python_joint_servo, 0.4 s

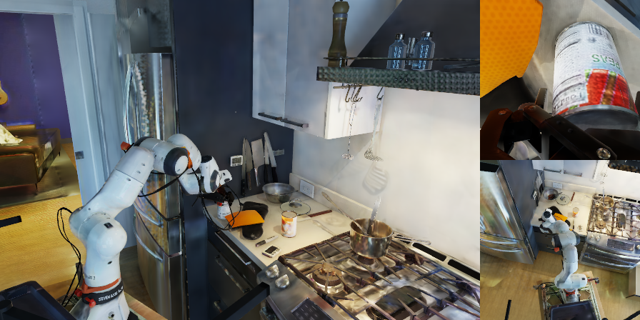R joints -6 41 16 -97 -28 165 18, 782 131 79, 48 8 -87, -17 99 0, 88. Camera -476 -932 842, 76 58 -30, 60 -80 0
arm.servo_j([-0.107, 0.709, 0.281, -1.685, -0.483, 2.879, 0.310])
arm.gripper.move(0.088)

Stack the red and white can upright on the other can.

arm.servo_j([-0.108, 0.703, 0.280, -1.695, -0.486, 2.884, 0.316])
arm.gripper.move(0.048)
